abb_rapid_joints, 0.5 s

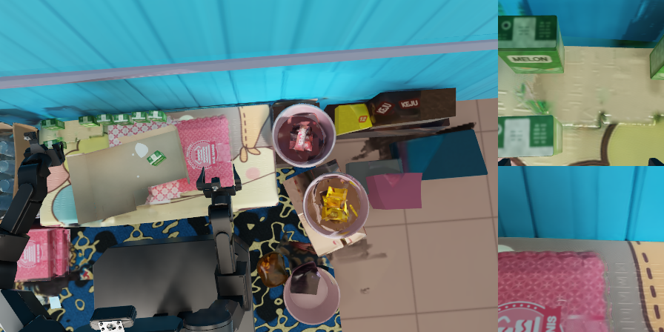R joints 1 6 -1 -114 -5 0 43, 447 -227 171, 94 1 -34, 2 -100 3, 99. L joints 46 -46 -55 80 64 30 -45, 577 356 135, 63 5 -77, 7 -100 -1, 59. Camera 342 -328 1377, 9 0 -100, -8 -100 -1
T_ROB_R: MoveAbsJ [0.9,6.1,-0.9,-113.6,-4.8,-0.1,42.6], vmax, fine, tool0;
T_ROB_R: g_MoveTo 99.0;
T_ROB_L: MoveAbsJ [45.9,-45.8,-55.4,80.3,63.8,30.1,-45.4], vmax, fine, tool0;
T_ROB_L: g_MoveTo 59.4;

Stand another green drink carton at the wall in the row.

T_ROB_L: MoveAbsJ [42.2,-52.7,-53.3,84.8,66.6,29.0,-45.1], vmax, fine, tool0;
T_ROB_L: g_MoveTo 60.8;
